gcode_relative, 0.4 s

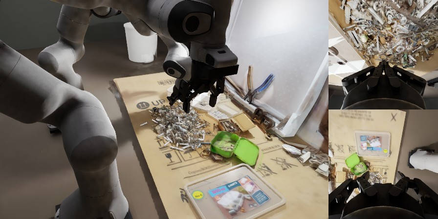R 329 -303 302, -3 1 -100, -100 1 3, 85. L 493 174 30, -13 48 -87, -97 -25 0, 1. Camera -20 -766 647, 38 76 -53, 90 -44 0

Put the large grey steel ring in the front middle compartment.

T2 G91 G1 X7.3 Y-2.1 Z0.1 A0.0 B0.0 C0.0 S0.0
